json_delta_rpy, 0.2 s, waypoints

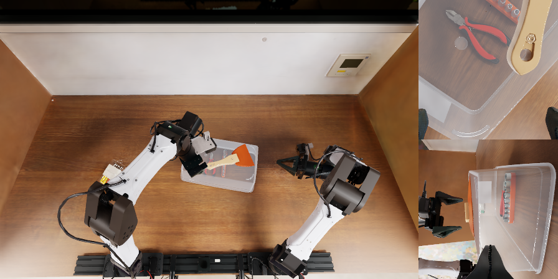R 345 -293 103, 31 93 -19, -3 -19 -98, 0. L 335 37 139, 5 -24 -97, -87 -49 8, 92. Camera 26 -8 896, 47 -1 -88, -1 -100 1

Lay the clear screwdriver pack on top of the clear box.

{"right": {"position": {"x": -0.2, "y": 0.1, "z": -0.1}, "rotation": {"roll": 0.0, "pitch": 0.0, "yaw": 0.1}}, "left": {"position": {"x": 2.1, "y": 79.7, "z": 22.9}, "rotation": {"roll": -0.2, "pitch": -3.5, "yaw": 6.4}}}
